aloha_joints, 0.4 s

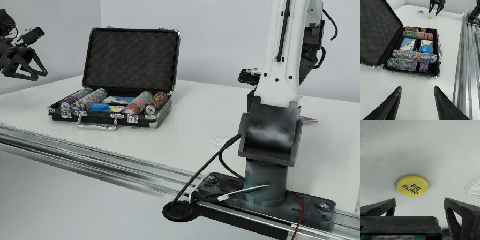R joints 4 100 55 -31 -27 -60, 326 -300 44, 17 47 -86, -93 38 3, 71. L joints 8 51 23 -37 52 60, 187 293 113, 34 -75 -57, -91 -42 0, 61. Camera -497 -514 318, 84 44 -32, 47 -88 1
[0.131, 0.892, 0.396, -0.645, 0.907, 1.042, 0.64, 0.070, 1.748, 0.954, -0.546, -0.475, -1.053, 0.74]

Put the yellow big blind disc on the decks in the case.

[0.131, 0.892, 0.396, -0.645, 0.907, 1.042, 0.65, 0.019, 1.746, 0.935, -0.512, -0.497, -1.091, 0.75]
